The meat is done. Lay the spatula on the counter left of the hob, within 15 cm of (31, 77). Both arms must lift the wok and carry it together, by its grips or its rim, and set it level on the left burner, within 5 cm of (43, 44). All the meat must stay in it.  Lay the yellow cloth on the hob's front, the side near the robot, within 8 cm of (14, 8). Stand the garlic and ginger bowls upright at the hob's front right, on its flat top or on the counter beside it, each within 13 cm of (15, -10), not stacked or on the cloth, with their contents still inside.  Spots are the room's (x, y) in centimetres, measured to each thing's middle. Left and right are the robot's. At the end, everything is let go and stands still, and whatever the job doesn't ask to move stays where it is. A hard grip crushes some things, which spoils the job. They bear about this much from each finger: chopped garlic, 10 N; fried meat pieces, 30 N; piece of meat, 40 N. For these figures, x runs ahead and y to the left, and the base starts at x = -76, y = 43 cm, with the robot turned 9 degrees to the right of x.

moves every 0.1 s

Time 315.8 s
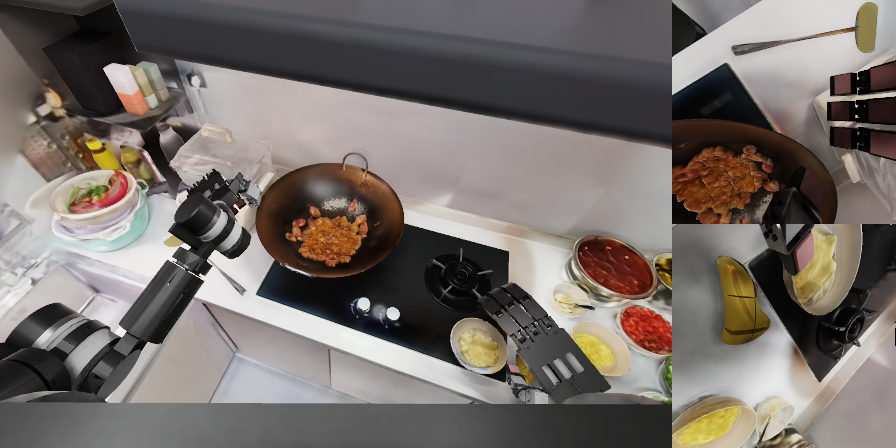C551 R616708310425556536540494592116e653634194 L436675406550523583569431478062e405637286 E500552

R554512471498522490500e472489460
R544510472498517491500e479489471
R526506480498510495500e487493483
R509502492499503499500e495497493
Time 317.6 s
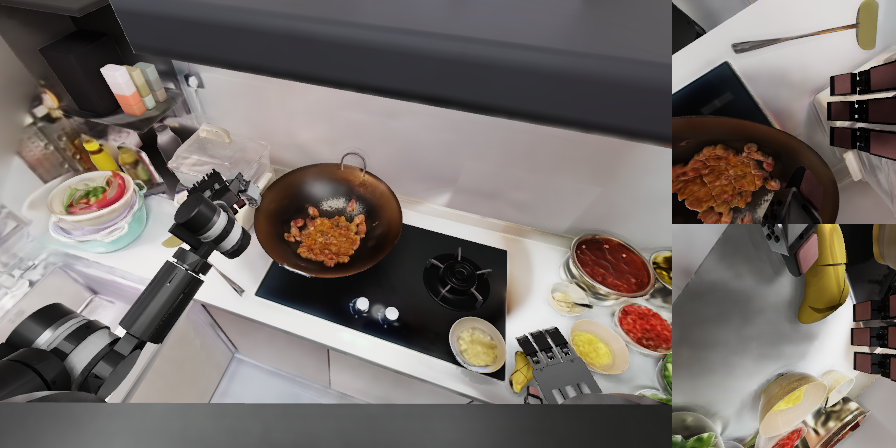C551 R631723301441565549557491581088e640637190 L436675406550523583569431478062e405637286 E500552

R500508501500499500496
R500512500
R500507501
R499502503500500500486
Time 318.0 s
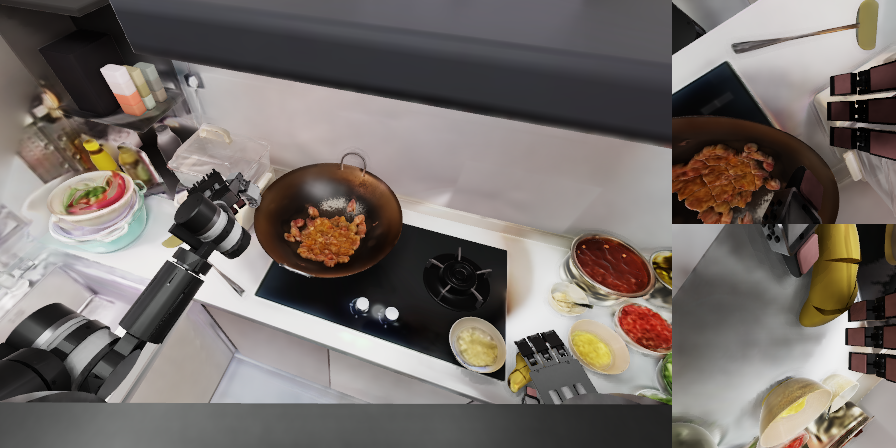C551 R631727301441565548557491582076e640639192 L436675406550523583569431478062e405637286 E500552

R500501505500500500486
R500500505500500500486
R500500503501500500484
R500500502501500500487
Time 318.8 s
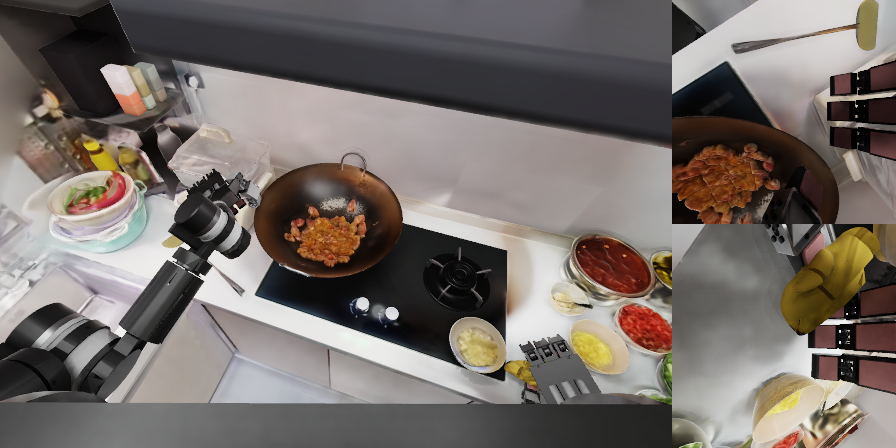C551 R631724303441565549557490582033e640638191 L436675406550523583569431478062e405637286 E500552

R500491499
R500487500
R500491500
R500491500
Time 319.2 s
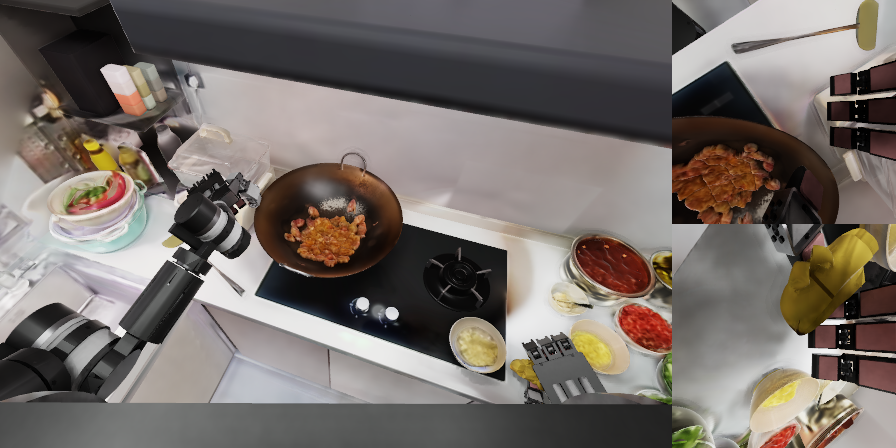C551 R631720303441565549557490582033e641636189 L436675406550523583569431478062e405637286 E500552

R500487500
R500491499
R500491499
R500487500
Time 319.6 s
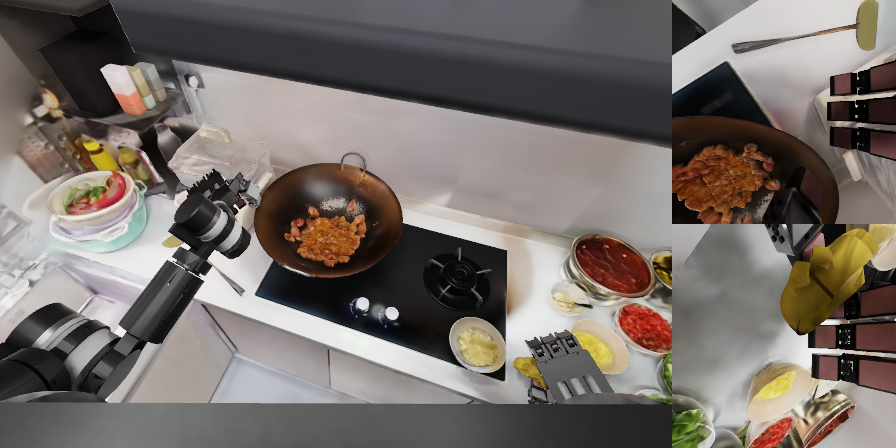C551 R631715303441565549557490582033e643633186 L436675406550523583569431478062e405637286 E500552

R500491500
R501491500
R501487500
R500491499
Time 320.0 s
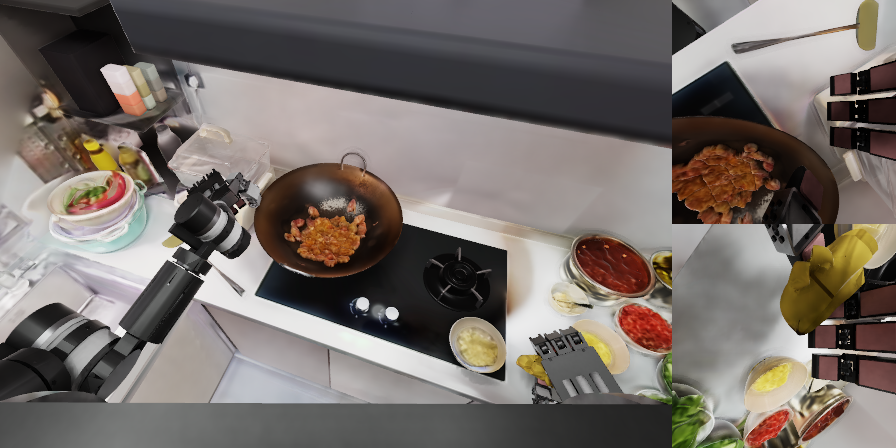C551 R631710303441564549557490582033e645631183 L436675406550523583569431478062e405637286 E500552

R500491499
R500487500
R500491500
R500491500
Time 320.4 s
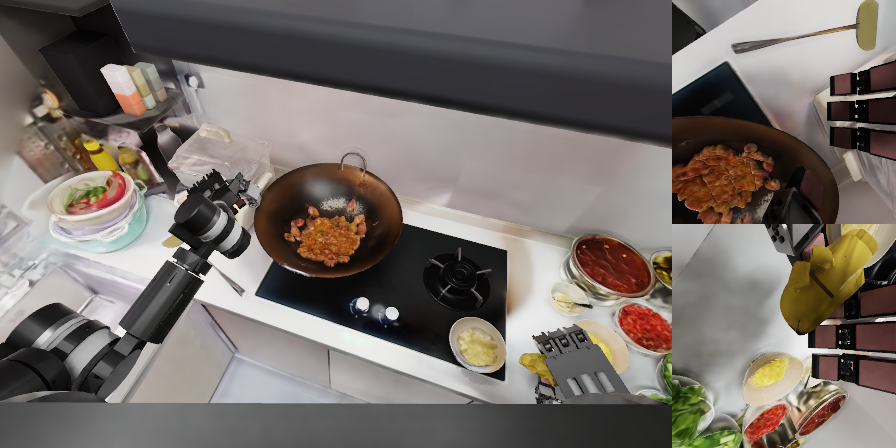C551 R631706303441564549557490582033e646629181 L436675406550523583569431478062e405637286 E500552

R500487500
R500491500
R500491500
R500487500
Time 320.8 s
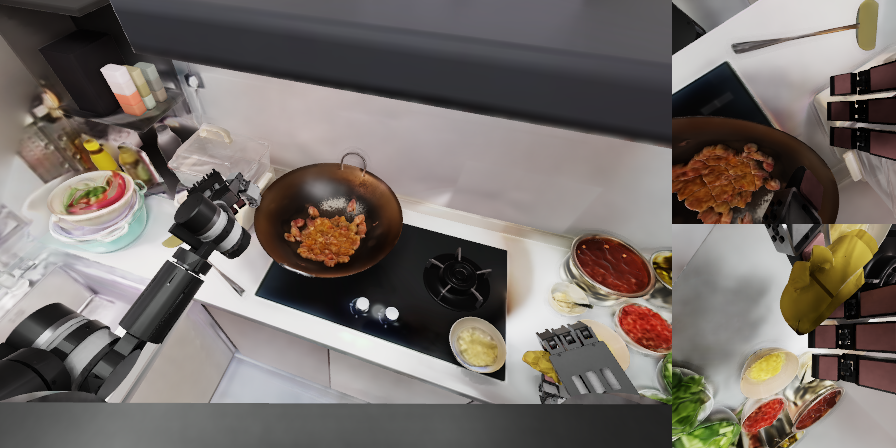C551 R631702303441564549557490582033e647626179 L436675406550523583569431478062e405637286 E500552

R500491500
R500497500
hold
hold
hold
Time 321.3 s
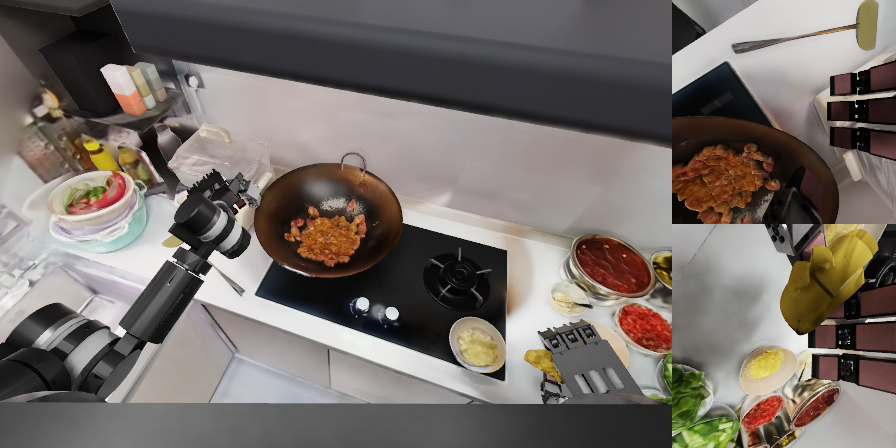C551 R631700303441564549557490582033e647627180 L436675406550523583569431478062e405637286 E500552

R479500509501501508500e495509507
R432497531503500524500e483529524
R401490546505498533500e474540538
R421487538504498526500e479531533
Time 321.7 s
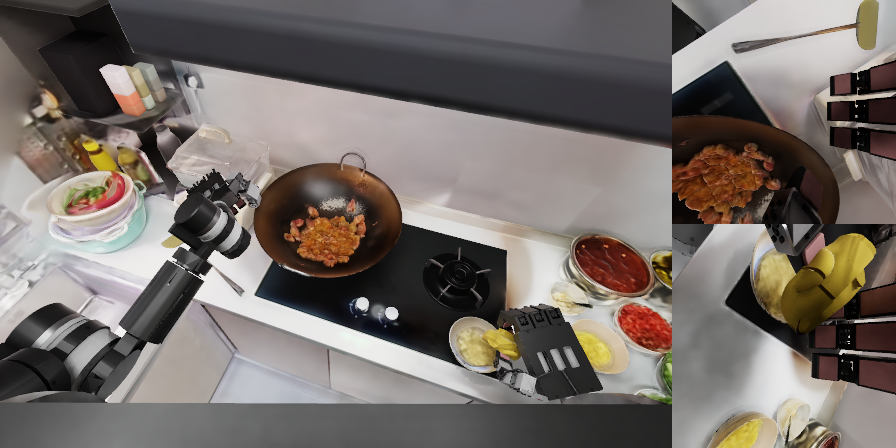C551 R602698317422538550556507582033e641636188 L435675406550523583569431478062e405637286 E500552

R467493516501499510500e492512515
R494498503
hold
hold
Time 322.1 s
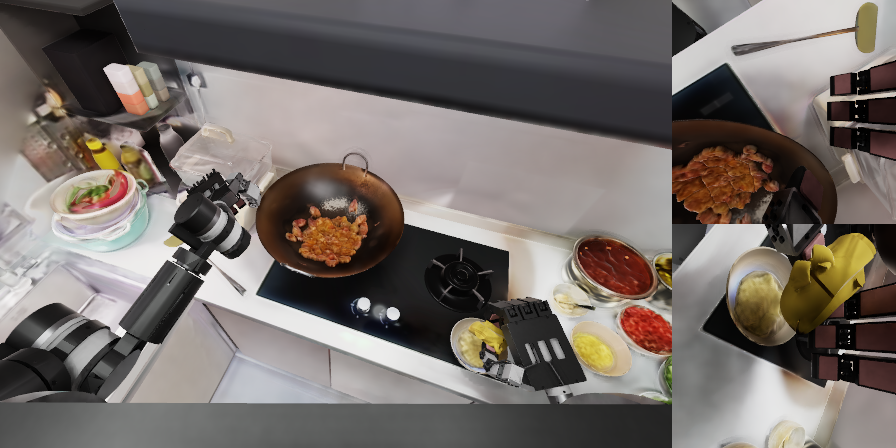C551 R597696319420534550556509582033e640639193 L436675406550523583569431478062e405637286 E500552

hold
R490502503500497499500e501503507
R464509511501488494500e505511523
R443516519501480487500e509517542
R440520523502477481500e512517553
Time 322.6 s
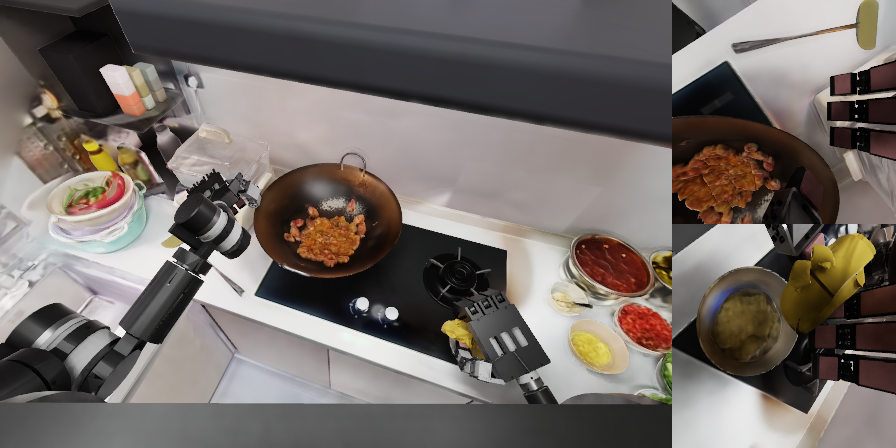C551 R582701323417542536541504591033e642643201 L436675406550523583569431478062e405637286 E500552

R451522523504478478500e513514557
R469520521505482480500e512509550
R485512515504489487500e507504532
R496503507502497495500e503501512
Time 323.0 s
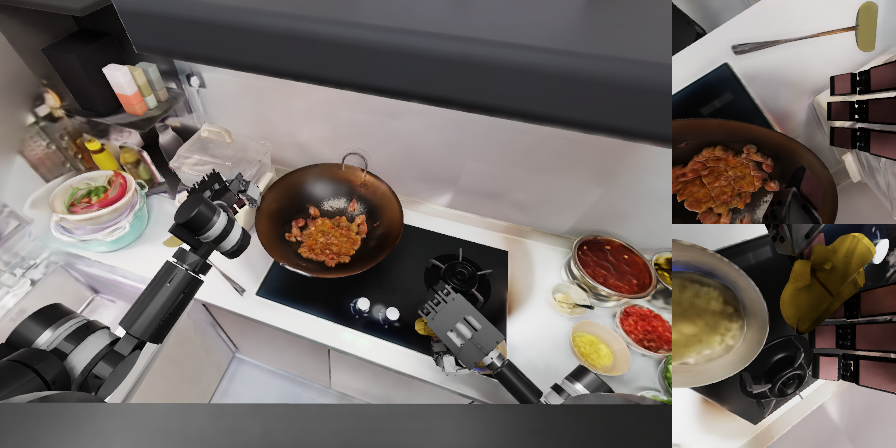C551 R567710332425564518515491598033e646647221 L435675406550523583569431478062e405637286 E500552

hold
hold
hold
hold
R500506500
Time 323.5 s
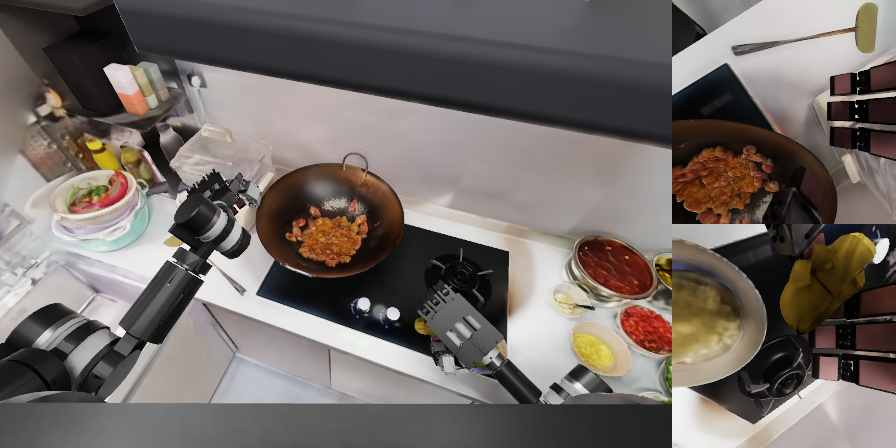C551 R567710332425564518515490598033e646648222 L436675406550523583569431478062e405637286 E500552

R500512500
R500508499
R500507499
R500512500
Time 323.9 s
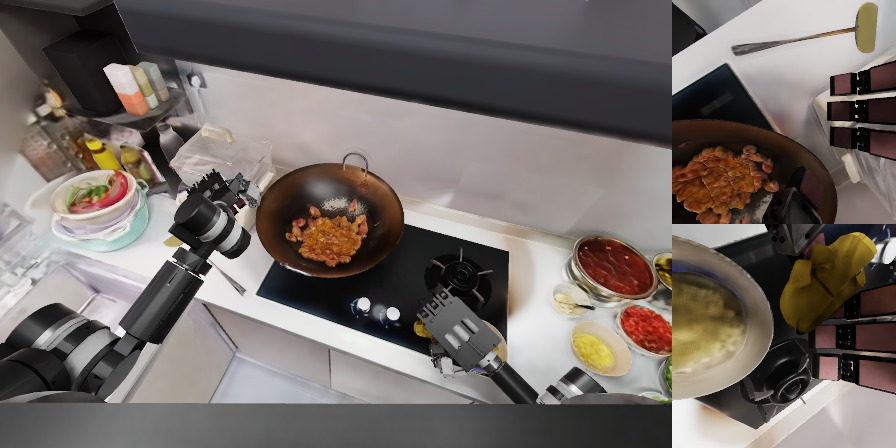C551 R568715331425564518515490598033e644648223 L436675406550523583569431478062e405637286 E500552

R499508500
R499507500
R500512500
R500508500
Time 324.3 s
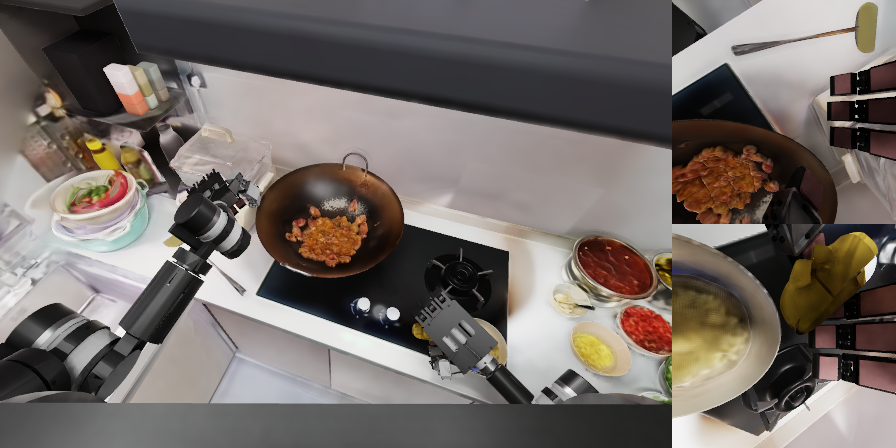C551 R568719331425564518515490598033e641650224 L436675406550523583569431478062e405637286 E500552

R499507500
R499512500
R500508500
R500507500
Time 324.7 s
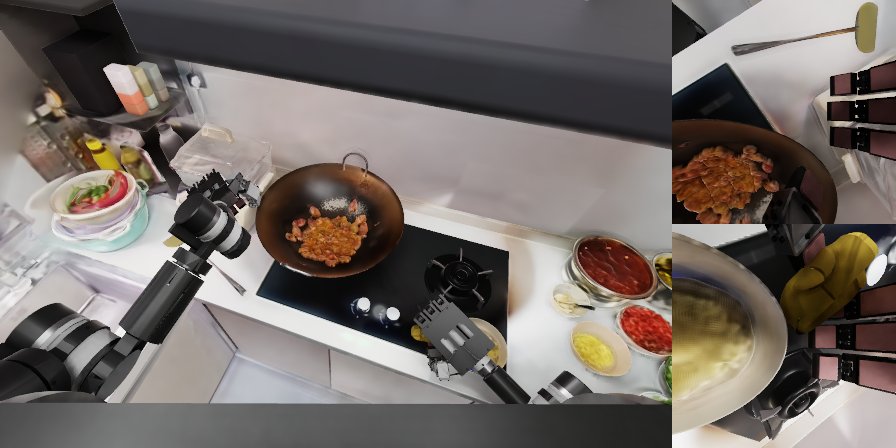C551 R568723331425564518515490598033e639650225 L436675406550523583569431478062e405637286 E500552

R500512500
R499508500
R500501499499500500517
R501499497499500500517
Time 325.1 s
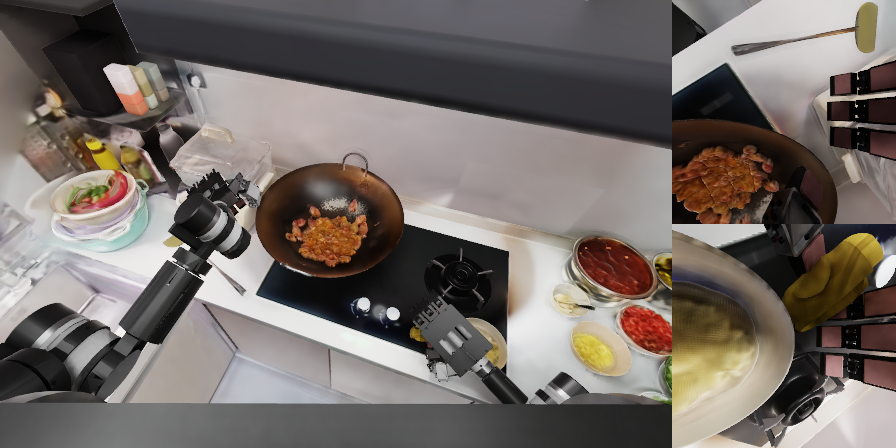C551 R567725331425564517515491598048e638651226 L436675406550523583569431478062e405637286 E500552

R502500496500500500519
R502500496500500500515
R502497497500500500512
R501493498500500500508
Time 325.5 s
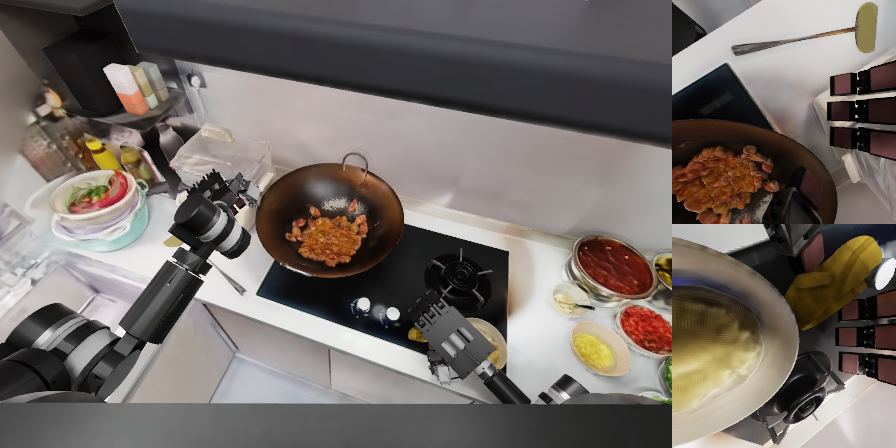C551 R568724330425564517515491598073e639650225 L436675406550523583569431478062e405637286 E500552

R501489499
R500487499
R500491499
R500490500
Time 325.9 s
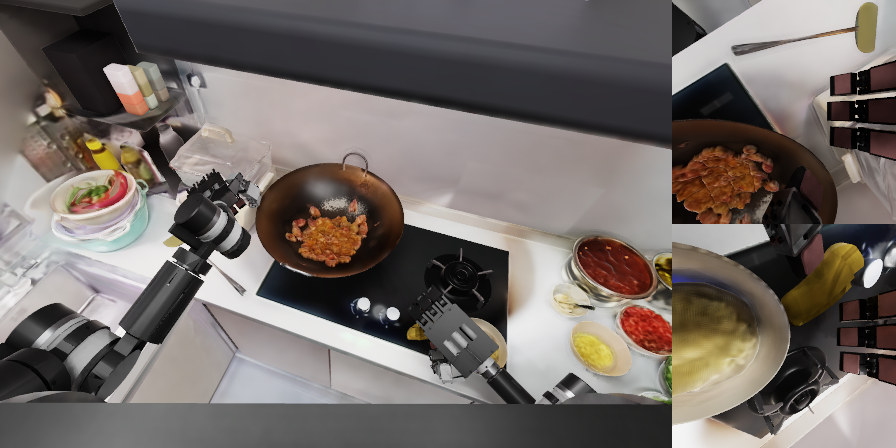C551 R568720329425564517515491598073e642649223 L436675406550523583569431478062e405637286 E500552

R500487500
R501491500
R500491500
R500487500
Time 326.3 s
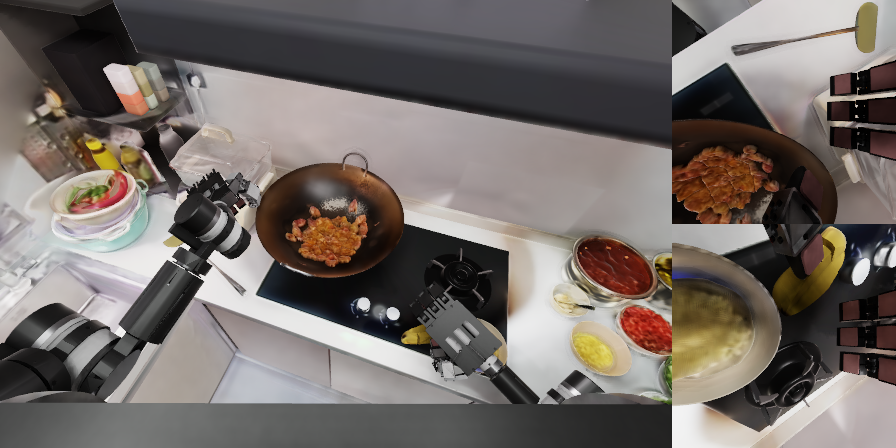C551 R568715330425564517515491598073e645648221 L436675406550523583569431478062e405637286 E500552

R500490500
R500490499
R500487499
R500491500
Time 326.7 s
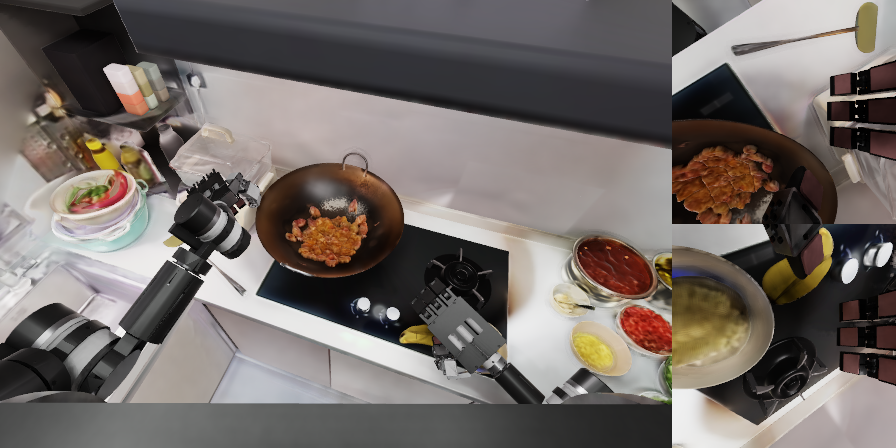C551 R568710329425564517515491598073e647647220 L436675406550523583569431478062e405637286 E500552

R500496500
hold
hold
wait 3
R504499502500502501500e499500498
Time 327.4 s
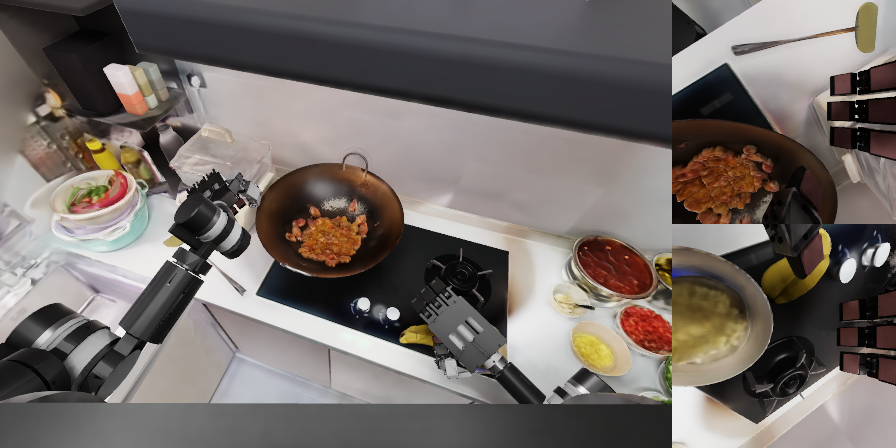C551 R569709330425564518516491598073e647647219 L436675406550523583569431478062e405637286 E500552

R516496508501506502500e496500493
R531492515501512503500e491500486
R549491518501519504500e487499479
R567493515502523504500e485498475
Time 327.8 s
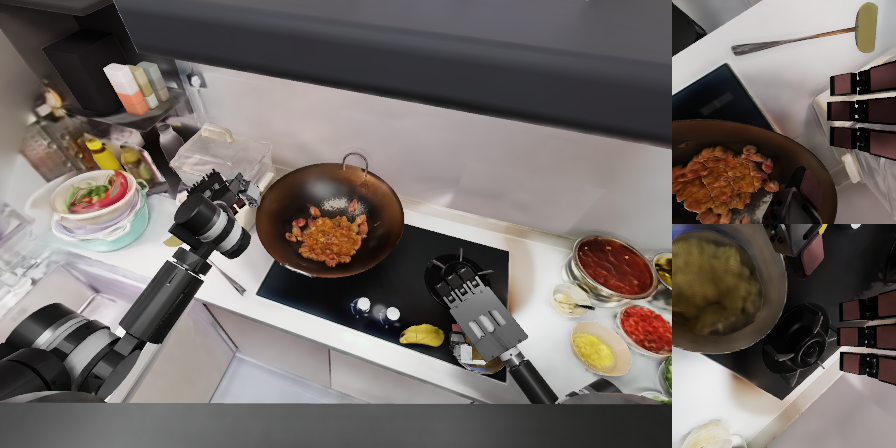C551 R586706336428560536538490592073e643646213 L436675406550523583569431478062e405637286 E500552

R584497508501526504500e484496472
R598501498500529503500e483494470
R607504484499530501500e484492470
R609506471498530499500e486491471
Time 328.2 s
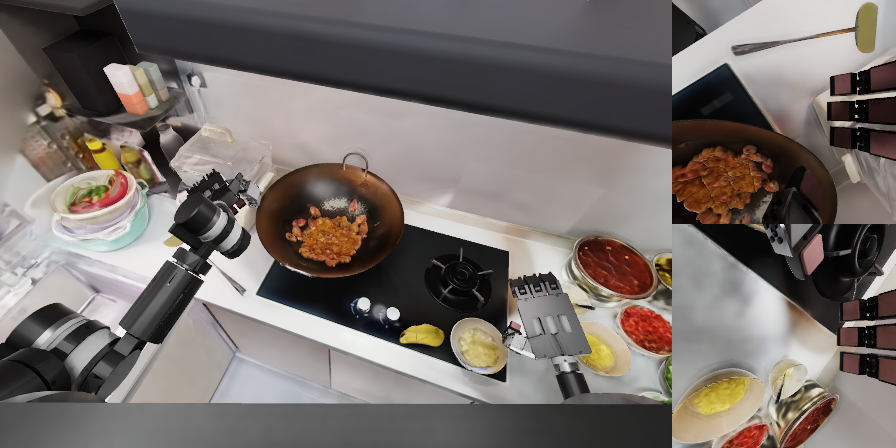C551 R631706333450558564575491566073e636644200 L436675406550523583569431478062e405637286 E500552

R603507461498527497500e487491475
R588506458498523497500e489491479
R567504462498518497500e492493484
R537503475499510499500e496495490
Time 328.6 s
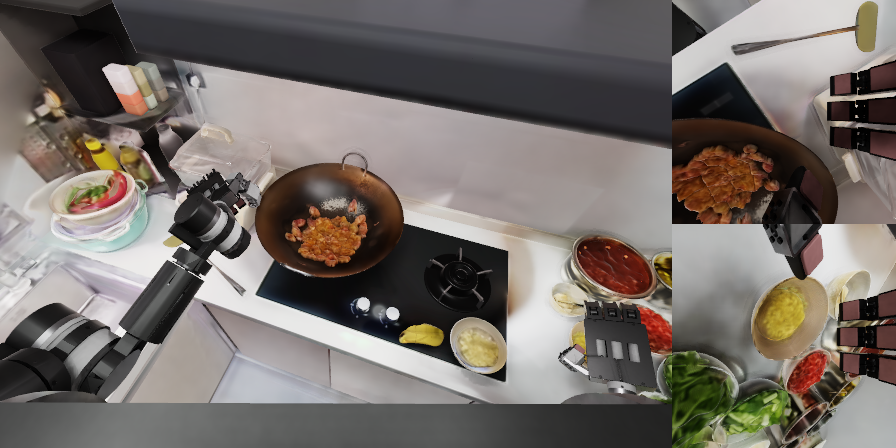C551 R665708317475562575591488540073e632640192 L436675406550523583569431478062e405637286 E500552

R512501491499503500500e499498496
R502500499
hold
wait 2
R499506501500500500485
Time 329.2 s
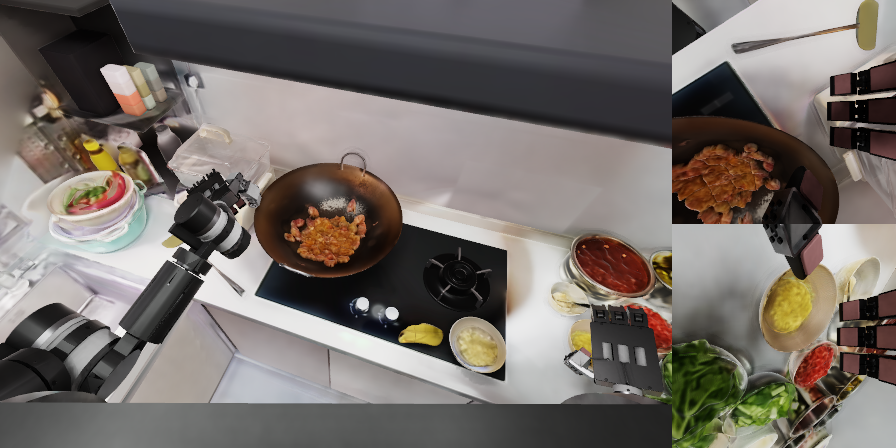C551 R667709316476562575591488539065e632640192 L436675406550523583569431478062e405637286 E500552

R498512501500500500485
R499507501
R499507501501500500488
R498512502501500500489
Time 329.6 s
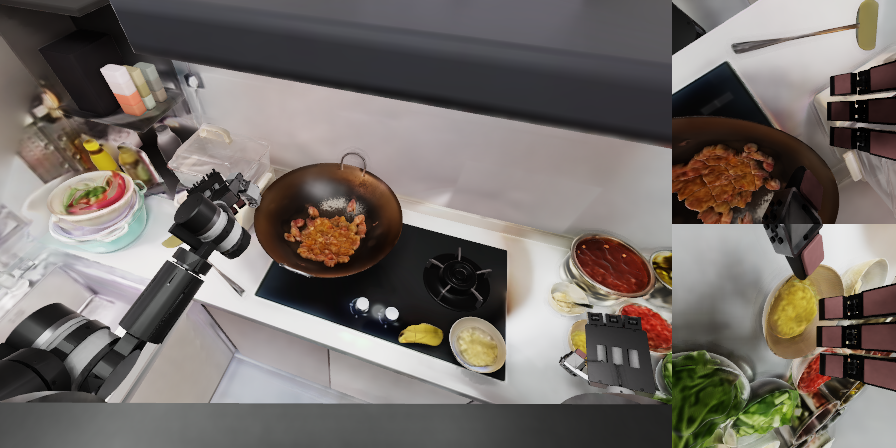C551 R667713317476562575591488539046e631642195 L436675406550523583569431478062e405637286 E500552

R499508501
R500507501
R499512500
R499509500
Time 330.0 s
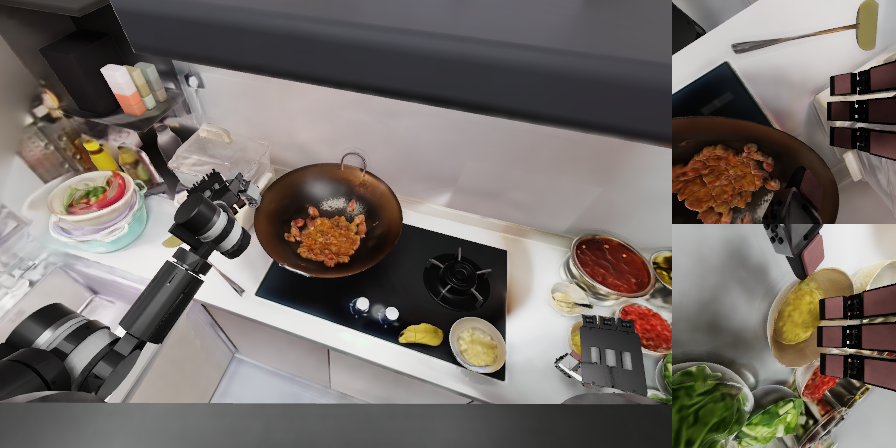C551 R666717317476562575591488539046e631643198 L436675406550523583569431478062e405637286 E500552

R500508500500500500494
R500510500500500500494
R498506501500500500486
R497501500500500500485
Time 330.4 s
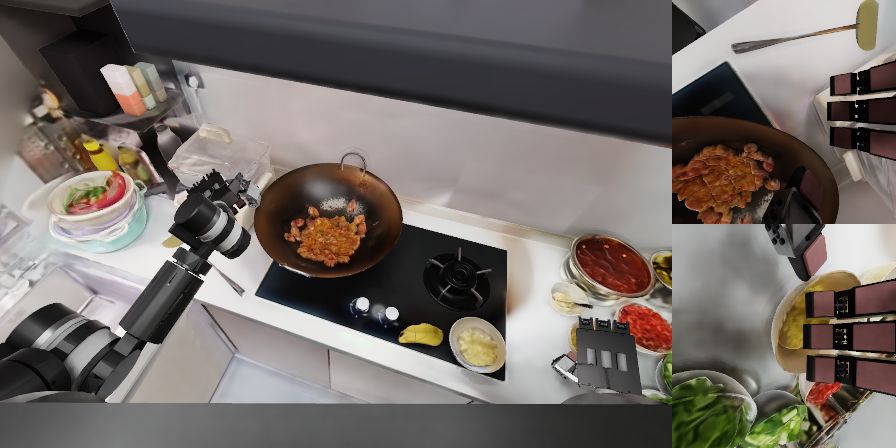C551 R666720317476562575591488539023e630644200 L436675406550523583569431478062e405637286 E500552

R493500498500498500500
R488500498500497500500
R487500498499497500500
R487500497500497500500
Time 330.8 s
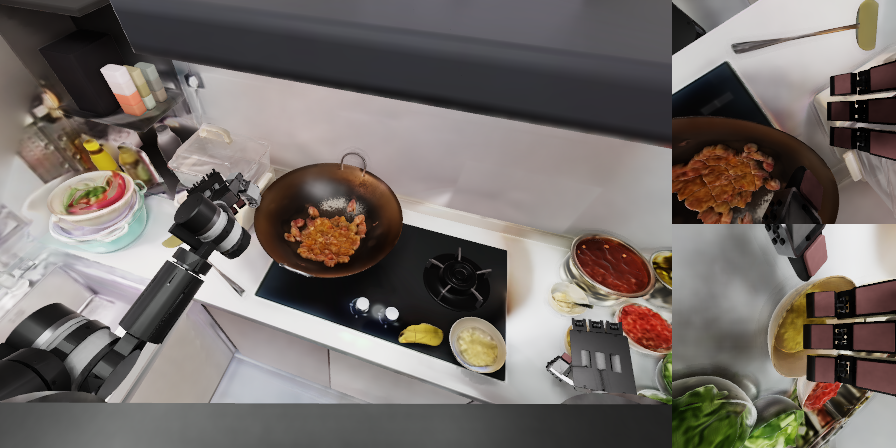C551 R661720316473562574590488543024e630644198 L436675406550523583569431478062e405637286 E500552

R491500498
R491501498500497500500
R488500498500496500500
R491500498
